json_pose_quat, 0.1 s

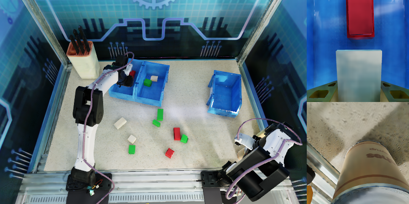R 96 -430 68, -2 3 -100, 79 -61 -3, 96. L 538 161 49, 43 -11 -90, -25 -97 0, 31. Camera -118 22 918, 51 -2 -86, -2 -100 1
{"right": {"position": [0.096, -0.430, 0.068], "rotation": [0.016, -0.896, -0.443, 0.000], "gripper": 0.096}, "left": {"position": [0.538, 0.161, 0.049], "rotation": [0.030, 0.966, -0.122, 0.224], "gripper": 0.031}}

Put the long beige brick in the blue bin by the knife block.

{"right": {"position": [0.102, -0.437, 0.066], "rotation": [0.006, -0.896, -0.443, -0.003], "gripper": 0.054}, "left": {"position": [0.536, 0.163, 0.010], "rotation": [0.023, 0.971, -0.119, 0.206], "gripper": 0.044}}
